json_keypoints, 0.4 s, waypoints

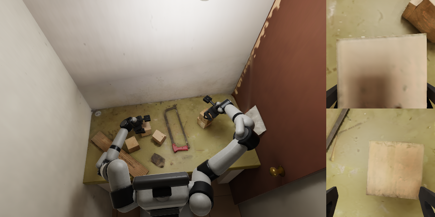R 507 -360 203, 29 27 -92, 60 -80 -4, 88. L 520 108 72, 6 -41 -91, -99 -13 0, 76. Camera -138 -10 1304, 55 -3 -84, -10 -99 -3
{"right": {"points": [472.1, -392.1, 312.9, 474.3, -316.9, 204.9, 539.8, -403.1, 200.5]}, "left": {"points": [513.2, 157.0, 181.1, 472.4, 101.6, 71.6, 568.0, 114.5, 71.9]}}

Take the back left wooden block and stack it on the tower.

{"right": {"points": [406.8, -347.1, 322.0, 408.4, -237.6, 248.3, 497.0, -301.8, 237.0]}, "left": {"points": [496.0, 125.0, 290.0, 457.6, 73.4, 180.8, 539.1, 76.4, 181.2]}}
